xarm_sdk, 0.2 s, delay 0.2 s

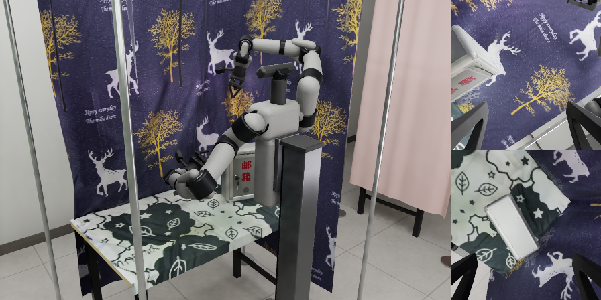R 397 -138 567, 30 1 -95, 64 -74 20, 89. L 284 116 328, 19 -94 28, -52 15 84, 74. Camera -1025 1100 959, 72 -60 -34, -64 -77 0
right.set_servo_cartesian([396.9, -138.0, 567.5, 168.3, -13.4, 43.6])
right.set_gripper_position(845)
left.set_servo_cartesian([283.8, 115.9, 327.8, 71.5, -27.4, 20.3])
left.set_gripper_position(701)

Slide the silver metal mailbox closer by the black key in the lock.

right.set_gripper_position(843)
left.set_servo_cartesian([284.1, 74.6, 279.4, 73.8, -21.1, 23.3])
left.set_gripper_position(281)
